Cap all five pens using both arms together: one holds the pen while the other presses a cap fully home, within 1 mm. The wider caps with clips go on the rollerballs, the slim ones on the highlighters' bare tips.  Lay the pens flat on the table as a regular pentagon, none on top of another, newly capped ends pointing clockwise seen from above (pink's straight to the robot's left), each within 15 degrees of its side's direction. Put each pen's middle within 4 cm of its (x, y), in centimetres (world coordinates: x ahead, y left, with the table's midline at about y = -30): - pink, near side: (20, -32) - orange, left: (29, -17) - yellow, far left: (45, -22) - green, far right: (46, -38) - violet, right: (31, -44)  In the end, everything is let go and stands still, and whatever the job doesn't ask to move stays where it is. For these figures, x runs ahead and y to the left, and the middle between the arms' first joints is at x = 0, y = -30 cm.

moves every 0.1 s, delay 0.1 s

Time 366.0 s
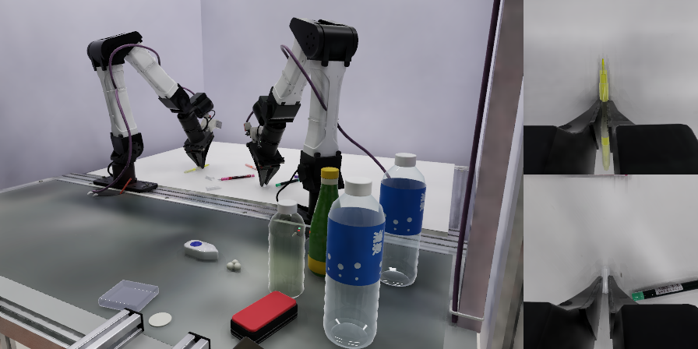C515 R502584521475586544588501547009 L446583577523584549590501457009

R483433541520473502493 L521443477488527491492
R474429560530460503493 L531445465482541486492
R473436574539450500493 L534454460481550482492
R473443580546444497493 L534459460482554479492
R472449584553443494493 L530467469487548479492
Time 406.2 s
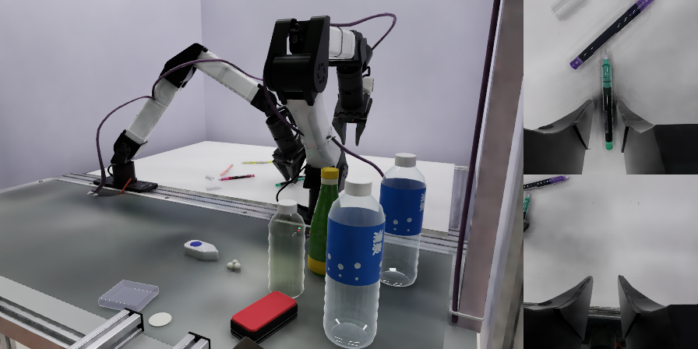C515 R559549497520583552592502461032 L524583532541583538564502424030

L501507500
L500506500
L498506500
L498506500
L498507500
L498506500
L498506500
L498506500
L498506500
L498506500
L498506500
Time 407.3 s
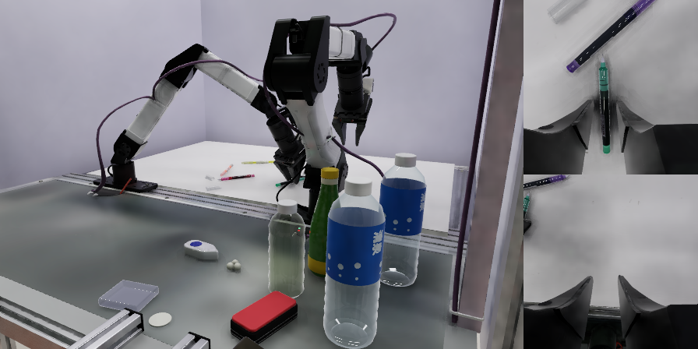C515 R559549497520583551592502461032 L525583532543582538565502424030

L498506500
L498506500
L498505500499500502470
L498505500499500502470
L496504501500500503481
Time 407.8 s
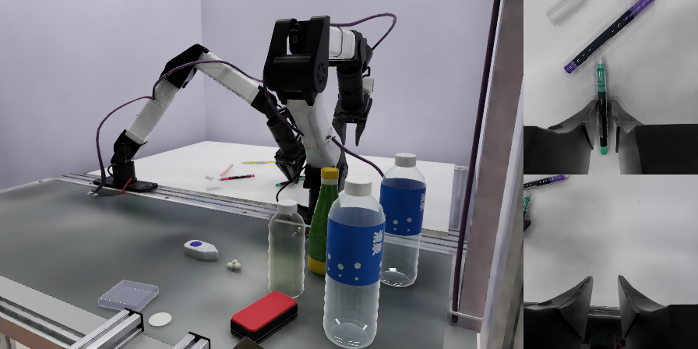C515 R559549497520583551592502461032 L526583532544582538565500424014

L495503503500500503492
R499501502499502501500 L495500503500500503492
R499502505499505502500 L495497503500500503492
R494506518496516508500 L494485503
R491508531495526512500 L494473503
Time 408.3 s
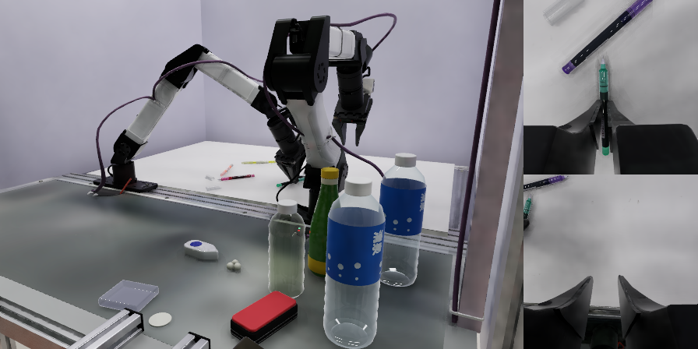C515 R559550497520584550591503458032 L526583532544582538565500424009

R483512551491540517500 L487458504
R481509566491551517500 L484442506
R479507573492559510500 L473435512
R478508572492563505500 L464425517499499494492
R478507567493564496500 L449427525499499492492
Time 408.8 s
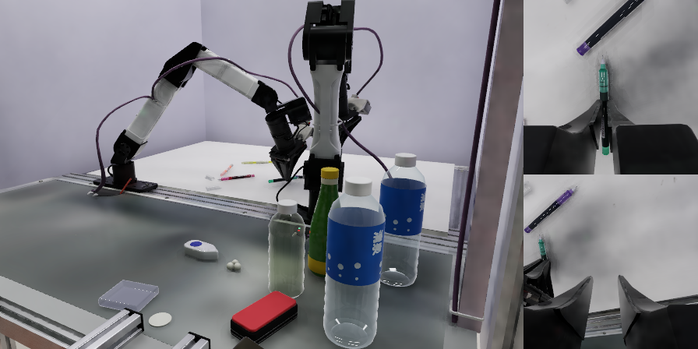C515 R548560520518596520559506420032 L518577532536585538565506424009

R480508564493564490500 L436438531499499494492
R480512563497558486500 L430452534499500496492
R481515562500552484500 L430461532499501496492
R487519548503541485500 L440465526499502496492
R493522537505531487500 L449467521499503495492
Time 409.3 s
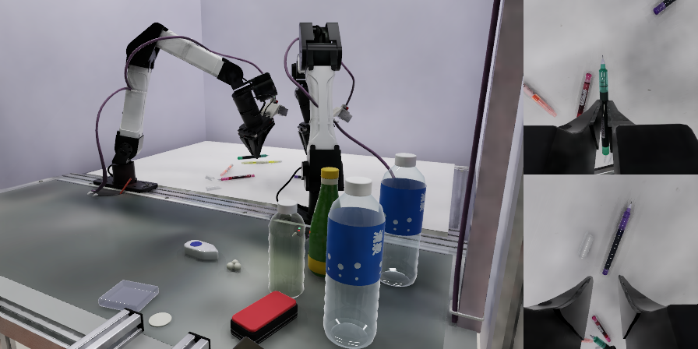C515 R537569550532595500502499400032 L491565543535586537568504426009

R501521514502520490500 L469470514500503495492
R505517503501512492500 L479477509500503496492
R504509500501506494500 L489482504500503496492
R503504500501503495500 L492485503500502496492
R503503498500501495500 L494483502500502496492
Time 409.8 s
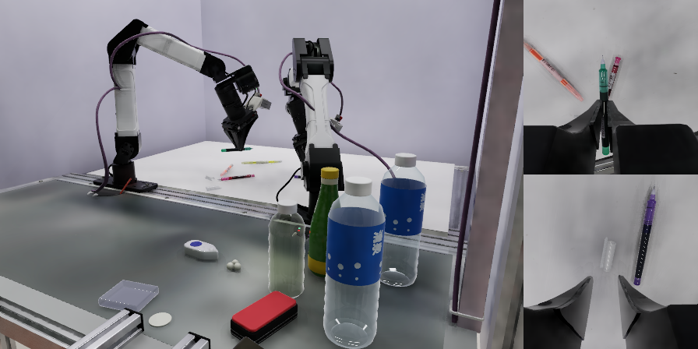C515 R537577554536593495485501401032 L484562546536586536567503426009

R502501498499500496500 L496480503501501495492
R502501497498500496500 L497480503501501495492
R502500496498500496500 L497479503501501494492
R502500496498499496500 L498481503501501494492
R501500496498499496500 L499486502501501496492
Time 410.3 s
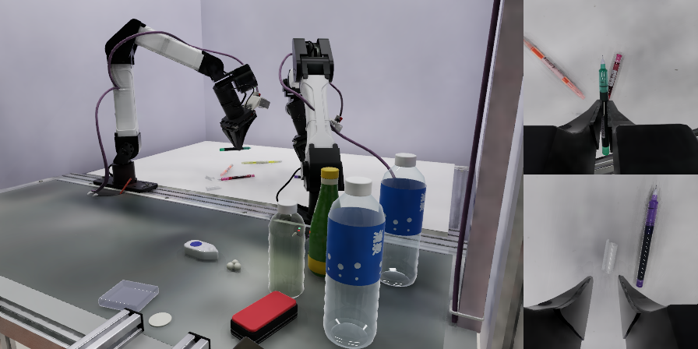C515 R537578554537593496484502401032 L483560547537586535566502425009

R500500496498499497500 L499494501
R500500496
R501500496 L500503499
R501499498 L501503500
R501499499 L501503500
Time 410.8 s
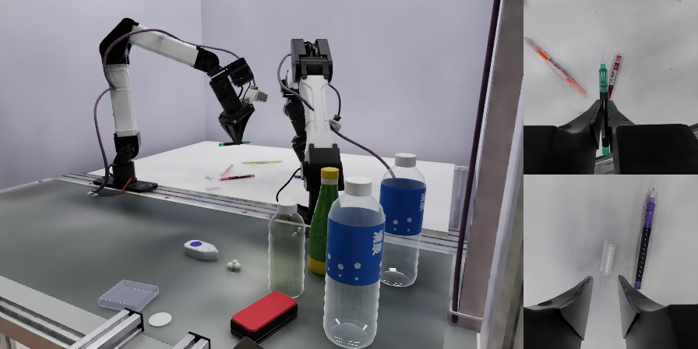C515 R537578553541591495485501401032 L482557547540584536565501424009

L501502500
L501502500
L501502500
L501502500
L501502500
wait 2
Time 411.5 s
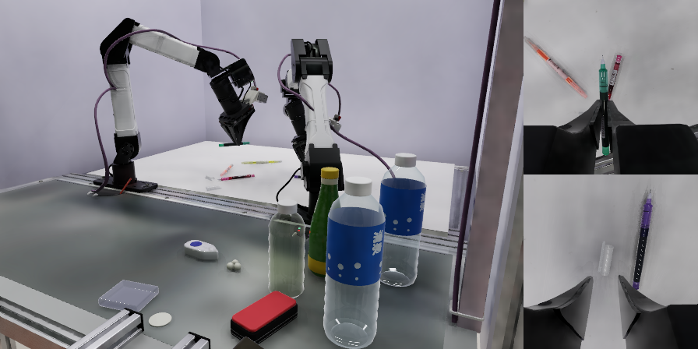C515 R537578553541591494485501401032 L482557547540585536565501424009

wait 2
R500504502
R500508503502499501500
R500515501501498501500
R500522499
R500524497499498501500
R499522498
R498518500
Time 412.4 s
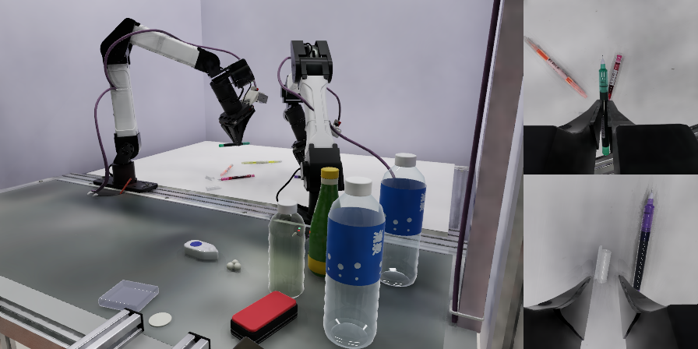C515 R537583552541591494485501401032 L482557547540585536565501424009

R498515500500497502500
R498511500
R498508500
R498508500
R498508499
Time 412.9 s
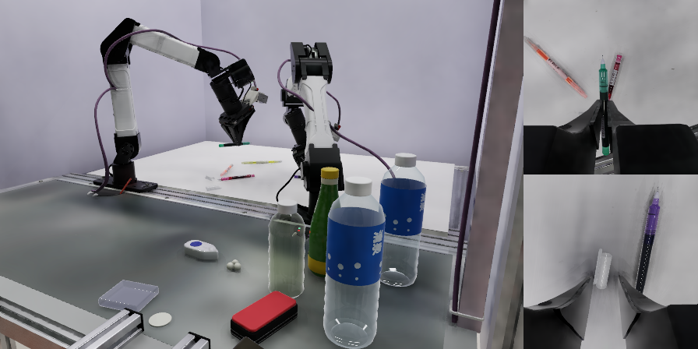C515 R537585552541591495486501401032 L482557547540585536565501424009

R498508499
R498507499
R498507498
R498507498
R498507497
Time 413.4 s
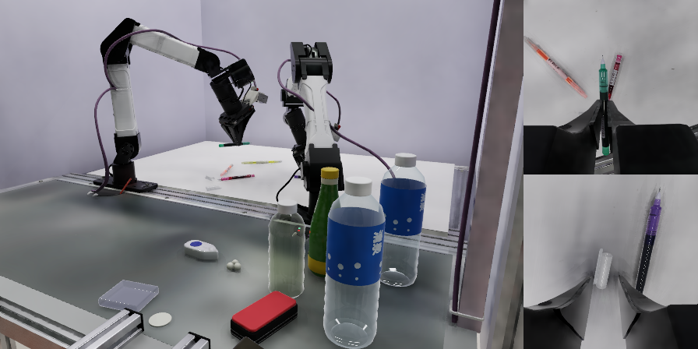C515 R537585552541591495487501401032 L482557547540585536565501424009

R498507497
R498507498
R498507497
R498507497
R499507498499500501468
R499506498499500501468
R499505498499500501479
R499504499499501501487
R499500499499501501487
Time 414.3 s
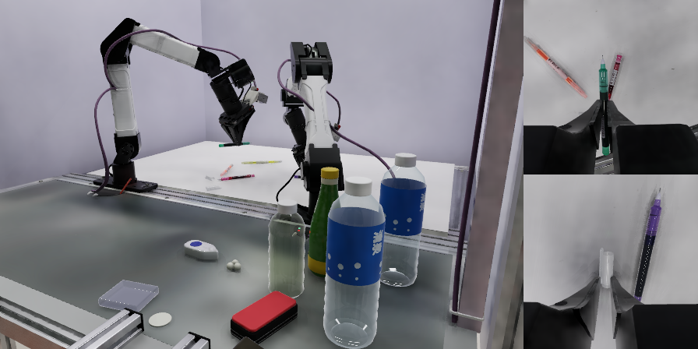C515 R537585552541591495487501401014 L482557547540585536565501424009

R499497500499501501487
R499485502
R499473502501500501490
R500458497501494503490 L503500499498502500492
R501445492501489505490 L506501497496505500492
R501437483504472509490 L516502497491518499492
R500432478509459513490 L525503498487530498492
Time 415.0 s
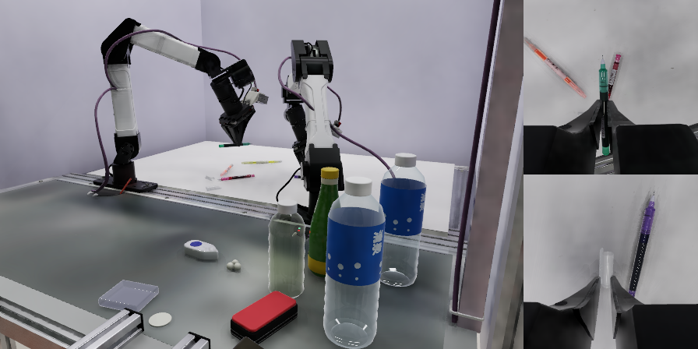C515 R537578551538593497495498400014 L483558547540586532563500422009

R502439460509445512490 L538502506486543494492
R503449453509437510490 L547502512486552489492
R503459451510431504490 L547502515490550487492
R503463452512429500490 L544501516494546486492
R502464455516428494490 L533499508498535487492
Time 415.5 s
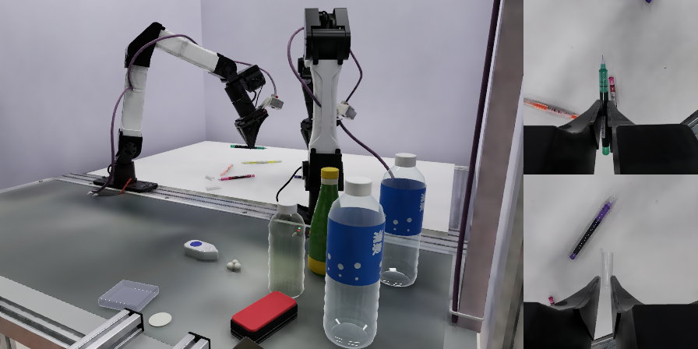C515 R541562527519596521557506418014 L496563557550587499525484405009

R503463457519428490490 L525495503499525489492
R501465473523430483490 L515494496499517492492
R500468488526431479490 L511492495499511494492
R496476518528433474490 L508494494499507495492
R493481541529435471490 L506495494498505497492
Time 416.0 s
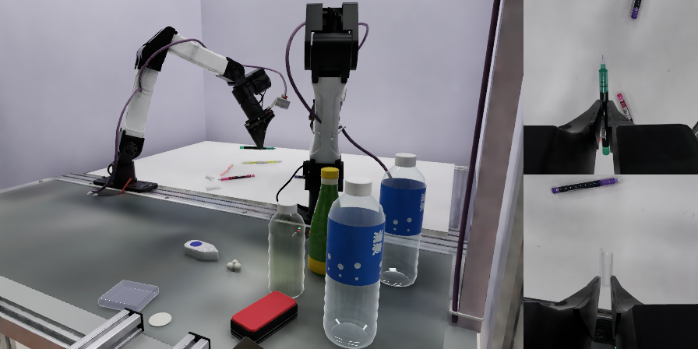C515 R543553512505586551599504484014 L501563559555583490506484401009

R488487560530437469490 L505496495498504497492
R484489570531438469490 L505496495498504497492
R479488575534438467490 L504496496498503497492
R477486577536439466490 L503497497499502498492
R476482576540441464490 L502498499
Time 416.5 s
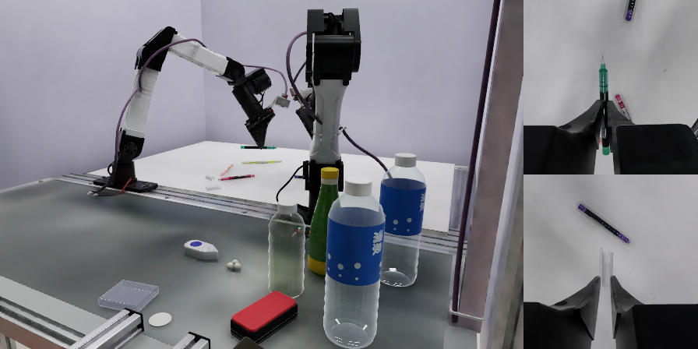C515 R540559528489574567582469548014 L502562557556582487503482402009

R474478576543443463490 L502498500
R474479571543446464490 L501499501
R474480567543450464490
R470483555537457470490
R467484544532464475490
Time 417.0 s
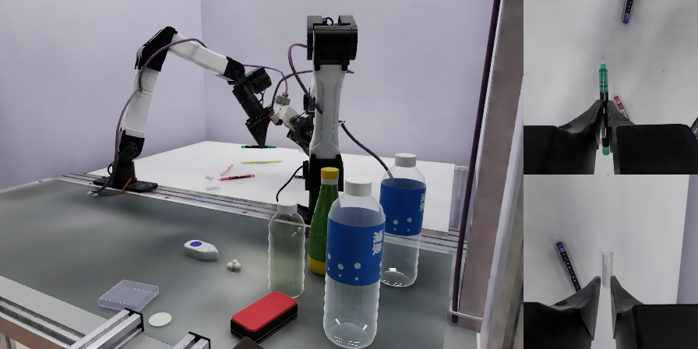C515 R535567548471560575526430566014 L503562557557581486502482402009

R466480531525474484490
R466477522519481490490
R474476515514488496490
R481477511511492499490
R489480509509495500490
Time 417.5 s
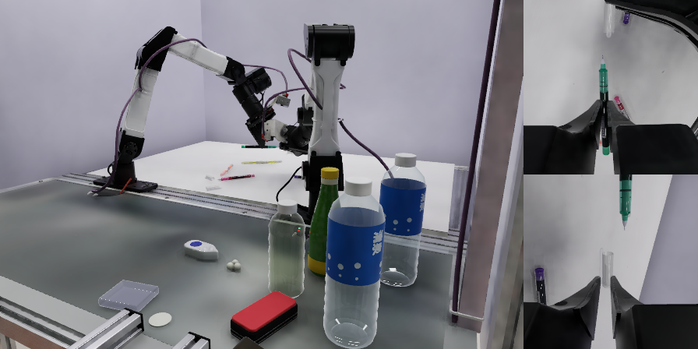C515 R527567554463554576502419558014 L503562557557581486502482402009

R491482508508496501490
R491483508507496501490
R491484507507497501490
R491485506506497501490
R493487505505497501490
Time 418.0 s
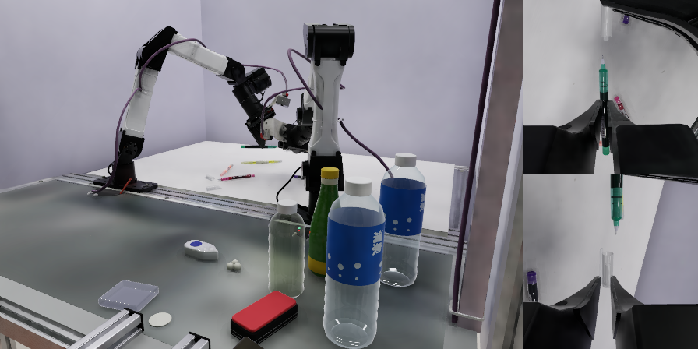C515 R526565555462551577501417556014 L503562557557581486502482402009

R497491503503498501490
R499493502
R500494502
R501495502
R501495502
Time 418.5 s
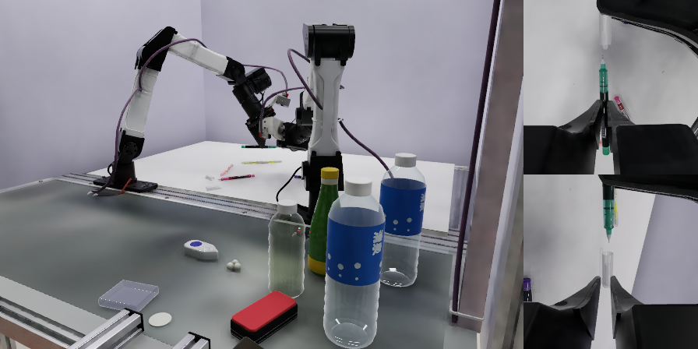C515 R524563556459549577500415553014 L503562557557581486502482402009

R502495502
R502495502
R502496502
R501496502
R501497502
R501498501
hold
R500502499
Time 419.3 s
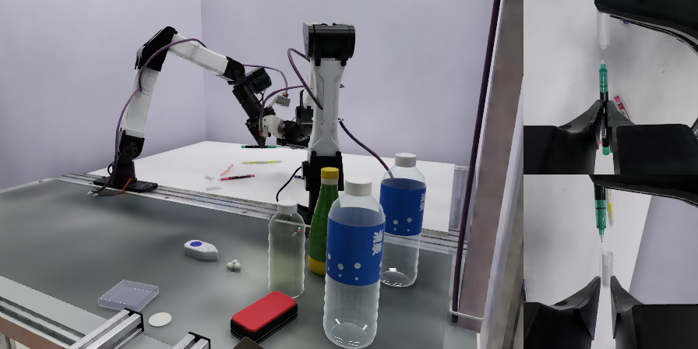C515 R524562557459548578500415552014 L503562558557581487502482402009

R500503499
R500503499
R501503499
R500502499
R500502499
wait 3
R499502500
R499503501500501499490
R498504501500501498490
R497505501500502497490
R497505501500501497490
R497506501500501497490
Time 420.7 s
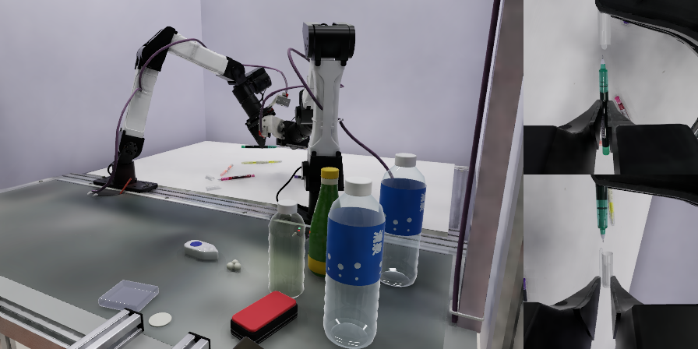C515 R523562556460548578499415553014 L503562558557581487502482402009

R500505502
R500505502
R499505501
R499505501
R499505501
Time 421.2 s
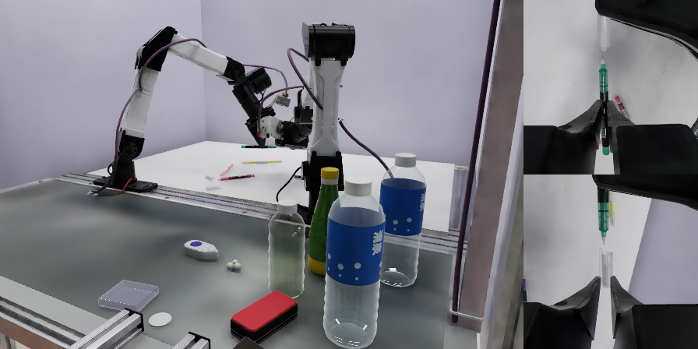C515 R523562557461549578498415553014 L503562558557581487502482402009

R500504501
hold
hold
hold
hold
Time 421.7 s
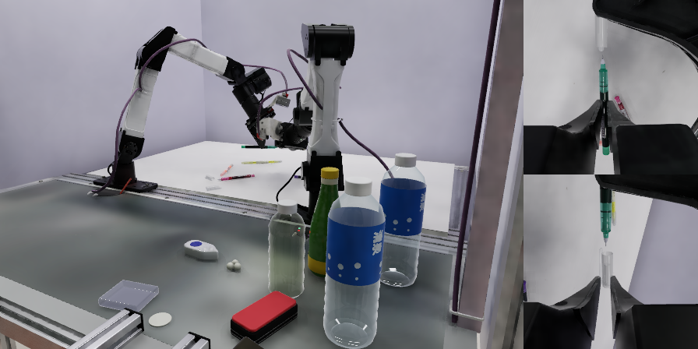C515 R523563557462549578498415552014 L503562558557581487502482402009

hold
R500502499
R500502499
R500501499
hold
R500501499
R498502498
R497502498
R494502498
R493502498
R492502498
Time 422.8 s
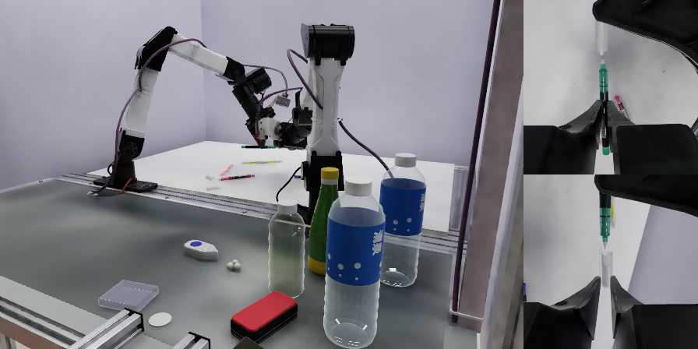C515 R522563557462549578497415552014 L503562558557581487502482402009

R491502499
R490503499
R490503499499502501490
R485501498499499504490 L507495500500501497492
R478499497499494506490 L513491501501502494492
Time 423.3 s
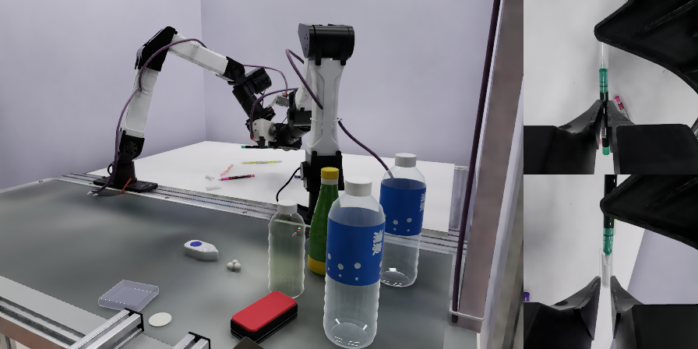C515 R518563557462550578495415552014 L503562558556582487502482402009

R464496494500486509490 L526482502503503487492
R450493490500479511490 L538473504505505481492
R444492487500477512490 L544468504505505478492
R438490485500474513490 L549463504506506475492
R438490485500474513490 L549463504506506475492
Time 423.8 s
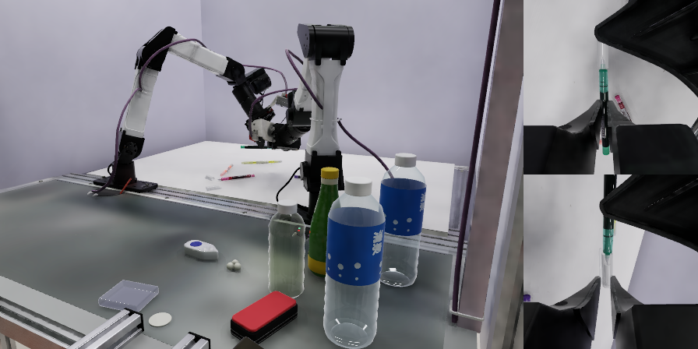C515 R517564557462550578496415552014 L502562558556582487503482402009

R439490485500474513490 L549463504506506475492
R439490485500474513490 L549463504506506475492
R439490485500474512490 L549463504506506475492
R456493491500482509490 L535475504504504482492
R473496496500490506490 L521486503502502490492
R484498498500495504490 L511492502501501494492
R494499500500499502490 L502499501500500499492
R494499500 L502498501
R493499500 L503498500
R493499500 L503497500
R493499500 L503497500
R494498500 L504497501
R494498500 L504497501
R494498500 L504497501
R494498500 L504497501
R494498500 L503497500
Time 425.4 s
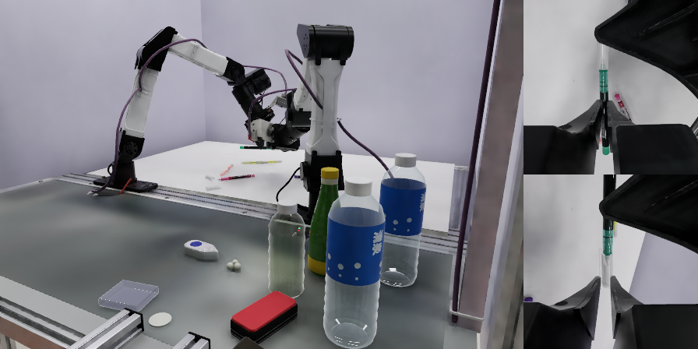C515 R517564557462550578497415553014 L502563558555582487503482402009

R495498500 L504497500
R495498500 L504497501
R495498500 L504497501
R496498500 L504497501
R496498500 L504497501
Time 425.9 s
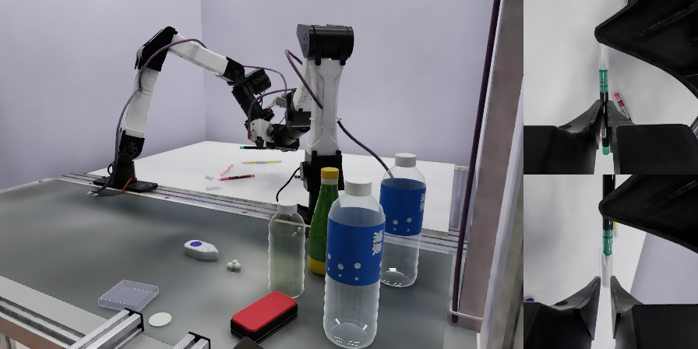C515 R516564557461550578497415553014 L501563558555582486503481402009

R496498500 L504497501
R496498500 L504497501
R497498500 L504497500
R497498500 L504497501
R497498500 L504497501
R497498500 L504497501
R497498500 L504497500
R497498500 L504497501
R497498500 L504497501
R497498500 L504498500
R497498500 L504498501
R497498500 L504497501
R497498500 L504498501
R503498499 L504498501
R509498499500498502490 L504498501
R519499499 L504498501
R530499499500499501490 L503498500
R529501499
R526504497498503498490 L495502499500500503492
R522506497497505497490 L491504499499500505492
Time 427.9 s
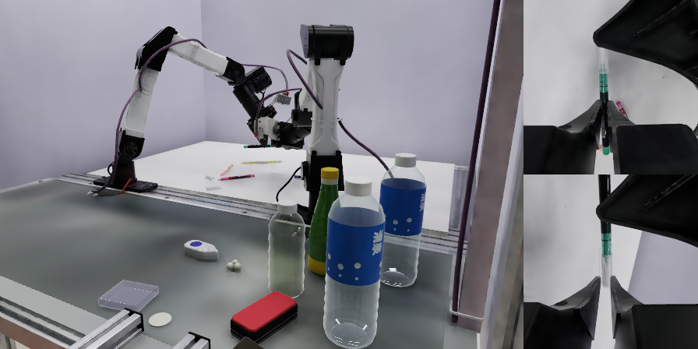C515 R519562558455546577498413550014 L505561558560579487501483402009

R521507497496506497490 L490504499499500505492
R521507497496506497490 L490504499499500505492
R521507497496507497490 L491504499499500505492
R522507497496507497490 L492505499499500504492
R523508497496507496490 L493505499499500504492
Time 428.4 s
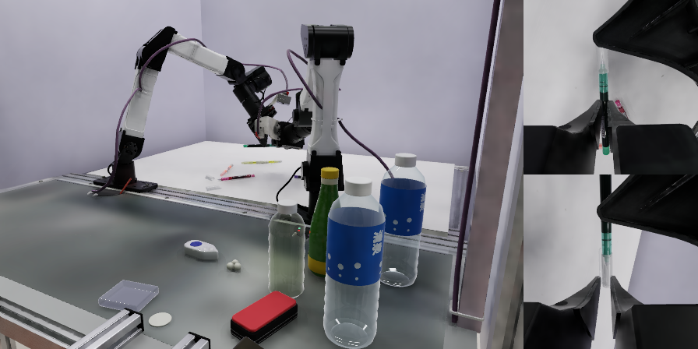C515 R518562558453545576497413550014 L504561558559580487502482402009

R522508497496507496490 L493506499500500503492
R519508497496507496490 L493506499500500503492
R518510498496507497490 L493507500500500504492
R517510499496508497490 L492507500500499504492
R515509500496507497490 L492507500500500504492
